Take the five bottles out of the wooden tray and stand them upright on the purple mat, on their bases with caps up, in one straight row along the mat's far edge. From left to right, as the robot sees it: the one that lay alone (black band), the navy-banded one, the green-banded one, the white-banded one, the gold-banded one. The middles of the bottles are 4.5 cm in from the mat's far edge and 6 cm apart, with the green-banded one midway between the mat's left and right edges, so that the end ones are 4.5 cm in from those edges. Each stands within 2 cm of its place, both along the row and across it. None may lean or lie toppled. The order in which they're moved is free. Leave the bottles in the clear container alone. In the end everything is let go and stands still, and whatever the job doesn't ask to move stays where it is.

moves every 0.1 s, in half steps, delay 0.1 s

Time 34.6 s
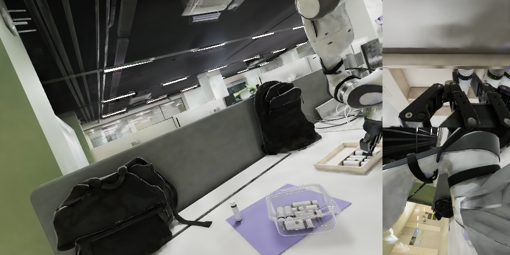C503 R656608446484591539407500463023e620456376

R499466492500500500477
R488430493500500500477
R479400494
R443384490496502499490
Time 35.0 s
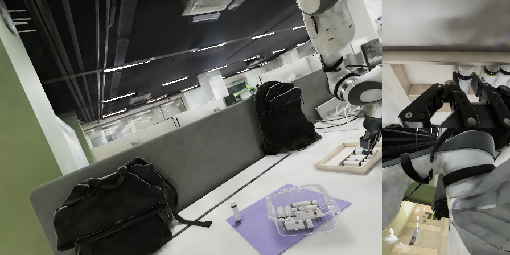C503 R655604445483591539407499462023e620453373

R409380486492506501490
R385400480482512503490
R394430479481514505490
R395450477475518506490
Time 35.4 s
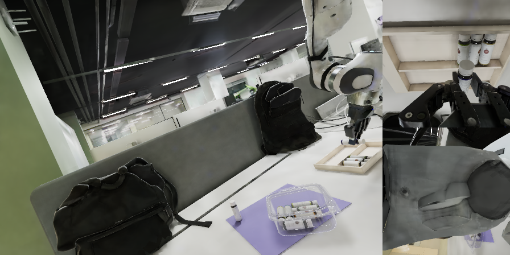C503 R641587444483593533406495465023e618441362

R419468479476518504490
R420474484469524506490
R438478488473524504490
R419476489462528508490
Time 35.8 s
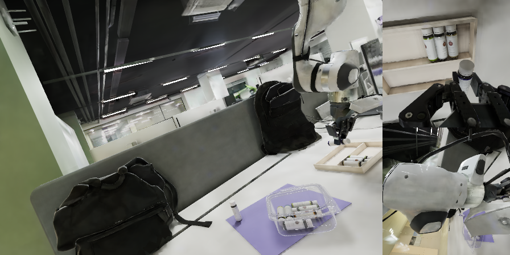C503 R628583441482596521404488475023e615437355

R436482490470522509490
R414480492460528511490
R394478497450534514490
R372478500441540516490
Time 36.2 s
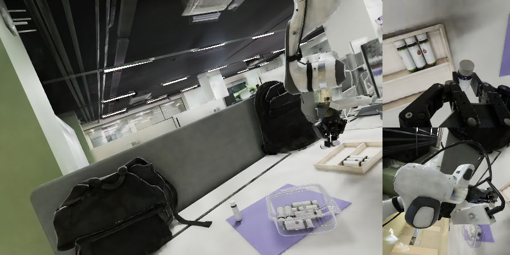C503 R615580437477597504403478491023e612437352

R361480504437542514490
R360492508434542511490
R361504506431542509490
R358516507431542509490
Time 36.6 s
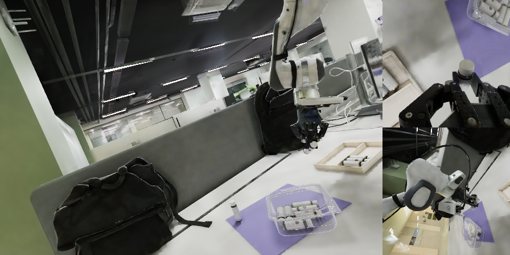C503 R593574434465591479407469520023e609440355

R354524506430542510490
R350530508430542513490e473602594
R350532508429542515490e482608596
R347534508429542518490
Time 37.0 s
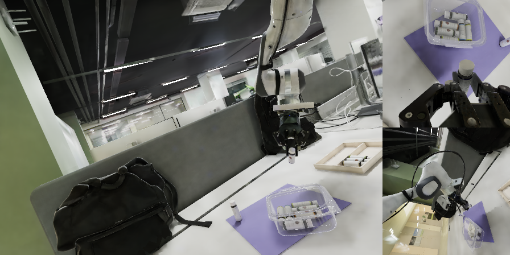C503 R571575431453578459416475549023e604449363

R346534507429542518490
R337538505429542518490
R329544501429540518490
R327558502442532515490
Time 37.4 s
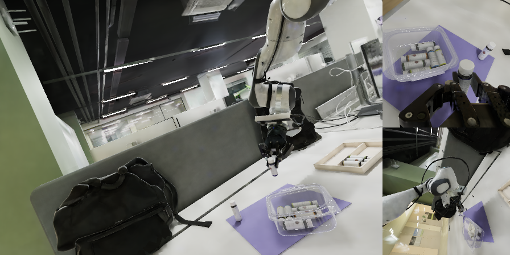C503 R548577429436557449432488572023e602461372

R328570500453526514490
R354586503468516508490
R375596505479508506490
R416602515487506503490
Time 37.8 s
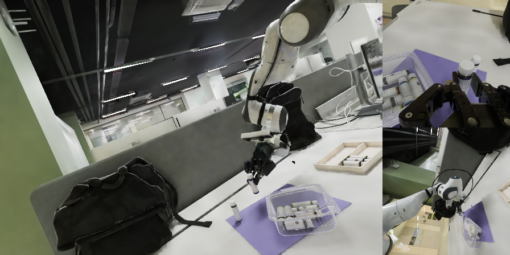C503 R526586427429545446439498579023e598474377

R444604519493504502490
R472574516494504501490
R487542510
R490522510497506500490
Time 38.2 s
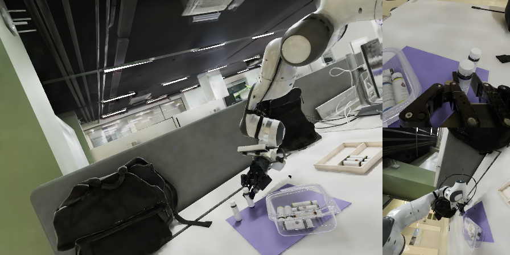C503 R522596427429544445439499579023e595484379

R490510510497506500490
R490510510497506500490e511514509
R491512508497506500490e510514510
R492512507497506500490
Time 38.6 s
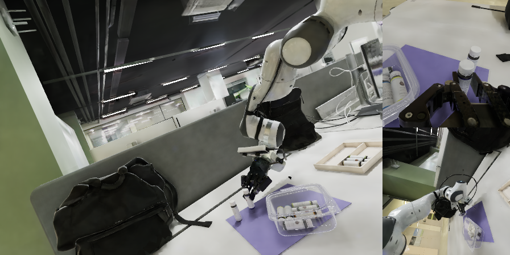C503 R521595427428543446439499579023e596485379

R495512506
R497512503
R497510500
R498510499
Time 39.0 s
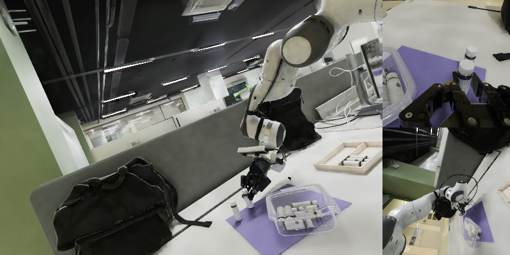C503 R520596428427543447441500581023e596485380

R500510500
R500508500
R500504503
hold
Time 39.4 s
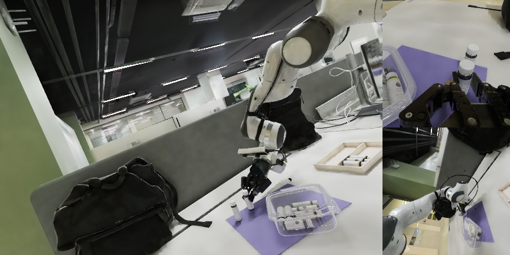C503 R520597428427543447441500581023e597486380

hold
hold
hold
hold
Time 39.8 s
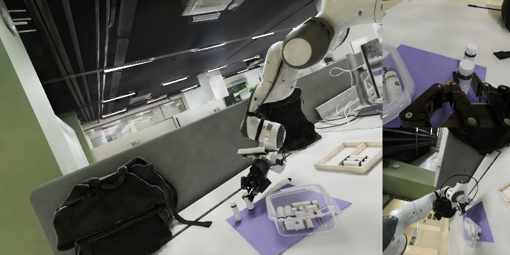C503 R520597428427543447441500581023e597487380

hold
R500506500
R497510503
R496514505
R496516505
R495518506
R496516505
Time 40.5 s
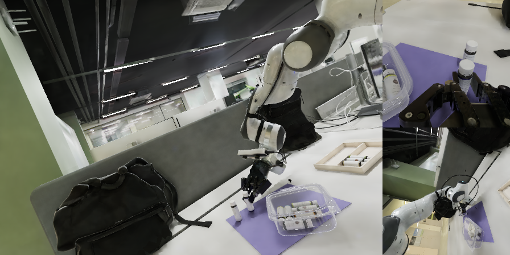C503 R520599429427543447441500581023e596488381

R495516503
R496518502
R496520502
R497526500
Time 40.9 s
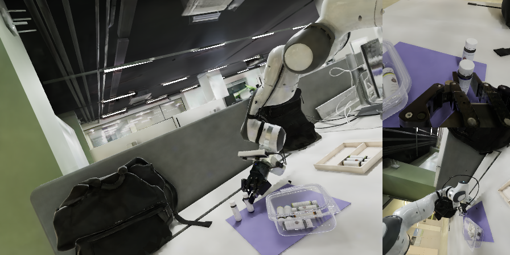C503 R520600429427543447441500581023e597489381

R500500500
hold
hold
hold
R500500500500500500517
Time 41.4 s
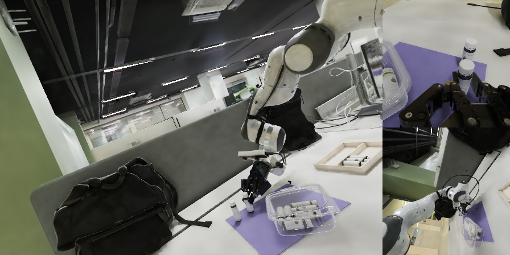C503 R520600429427542446441500581023e597490381

R500498500500500500517
R500496500500500500517
R500496500500500500510
R509486505
